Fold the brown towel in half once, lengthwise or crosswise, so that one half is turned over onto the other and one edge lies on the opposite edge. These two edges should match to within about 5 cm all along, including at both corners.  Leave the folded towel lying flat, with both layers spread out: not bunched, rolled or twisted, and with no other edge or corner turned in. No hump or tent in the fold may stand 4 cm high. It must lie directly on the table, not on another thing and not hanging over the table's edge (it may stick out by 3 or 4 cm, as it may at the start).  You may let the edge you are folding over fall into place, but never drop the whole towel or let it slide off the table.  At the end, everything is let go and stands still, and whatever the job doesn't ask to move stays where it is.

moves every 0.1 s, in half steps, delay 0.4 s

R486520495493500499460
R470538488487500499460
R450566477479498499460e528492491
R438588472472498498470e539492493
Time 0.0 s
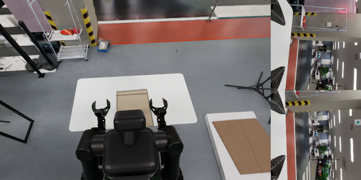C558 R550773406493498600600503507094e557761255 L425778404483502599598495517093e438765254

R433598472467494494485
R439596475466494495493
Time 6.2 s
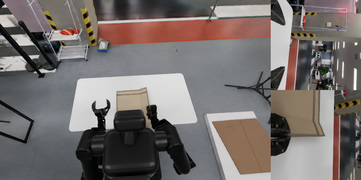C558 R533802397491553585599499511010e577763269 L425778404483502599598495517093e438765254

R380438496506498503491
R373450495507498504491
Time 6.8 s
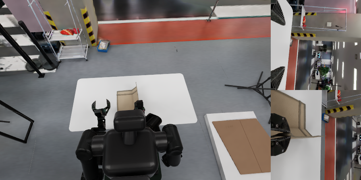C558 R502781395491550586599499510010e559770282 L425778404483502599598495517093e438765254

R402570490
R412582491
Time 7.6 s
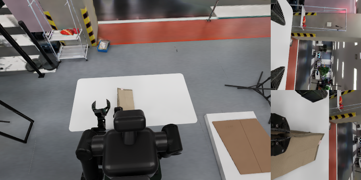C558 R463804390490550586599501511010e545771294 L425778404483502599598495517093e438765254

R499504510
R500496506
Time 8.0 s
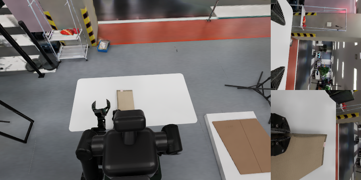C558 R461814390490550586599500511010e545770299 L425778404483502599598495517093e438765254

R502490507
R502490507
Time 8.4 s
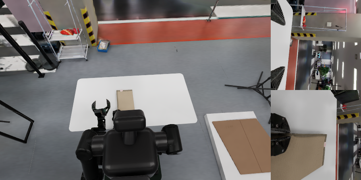C558 R461815390490550586599500512010e545770300 L425778404483502599598495517093e438765254

hold
hold
hold
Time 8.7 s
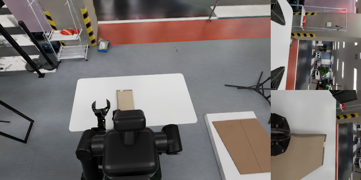C558 R461814390490550586599500511010e545770300 L425778404483502599598495517093e438765254

hold
R500498500500500500522
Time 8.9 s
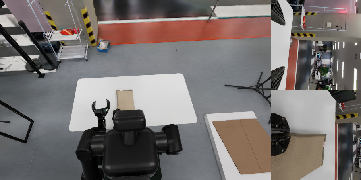C558 R461814391490549586599500511010e545770300 L425778404483502599598495517093e438765254

R500496500500500500522
R503480500500500500540
R506466500500500500530e519498532
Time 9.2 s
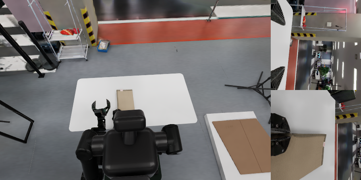C558 R461814391490549586599500511010e545770300 L425778404483502599598495517093e438765254

R523438505499500501540e538496539
R536416509500498500529
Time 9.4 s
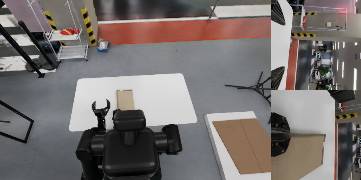C558 R461814391490549587599500511024e545770300 L425778404483502599598495517093e438765254

R561410511501500501537
R585418512503500503526
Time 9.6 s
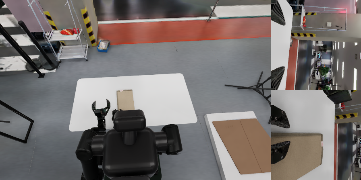C558 R462811390491550586599500510046e548770302 L425778404483502599598495517093e438765254

R599438514501500501516
R598454510500500500506
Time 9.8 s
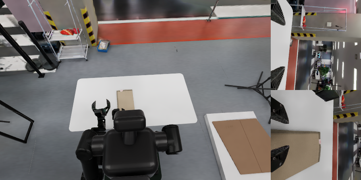C558 R465803391491551586599499511068e552770305 L425778404483502599598495517093e438765254

R575472508
R552482506e536494476
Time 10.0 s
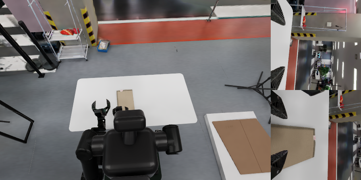C558 R474794392490550586599500511088e559769306 L425778404483502599598495517093e438765254

R524494498e514500480
R510500498
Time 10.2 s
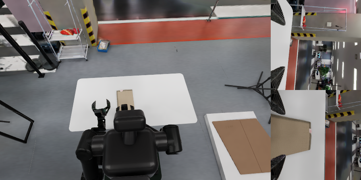C558 R484790394490550586599500512094e567768306 L425778404483502599598495517093e438765254

R500502497
hold
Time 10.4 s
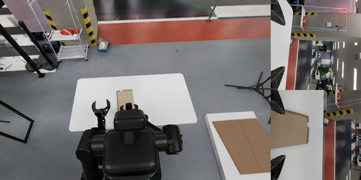C558 R489788395490550586599500512094e571767305 L425778404483502599598495517093e438765254

hold
hold
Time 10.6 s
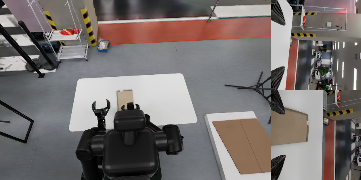C558 R490787395491549586599500511094e572767304 L425778404483502599598495517093e438765254

hold
hold
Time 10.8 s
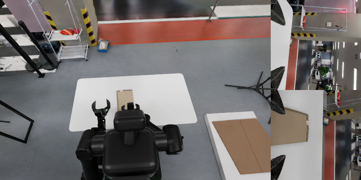C558 R490787395491549586599500511094e572767304 L425778404483502599598495517093e438765254

hold
hold
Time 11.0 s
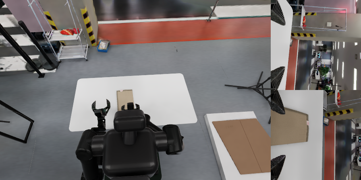C558 R490787394490550586599500511094e572767304 L425778404483502599598495517093e438765254

hold
hold
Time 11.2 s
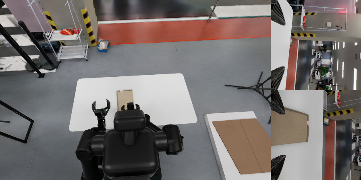C558 R490787394490550586599500511094e572767304 L425778404483502599598495517093e438765254

hold
hold
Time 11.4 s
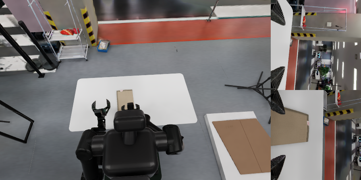C558 R490787394490550586599500511094e572767304 L425778404483502599598495517093e438765254

hold
hold
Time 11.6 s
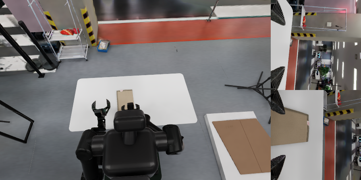C558 R490788394490550586599500511094e572767304 L425778404483502599598495517093e438765254

hold
hold
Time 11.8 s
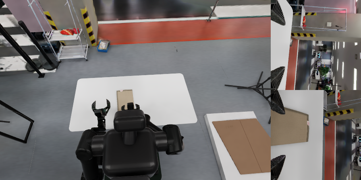C558 R490788394490550586599500511094e572767304 L425778404483502599598495517093e438765254

done
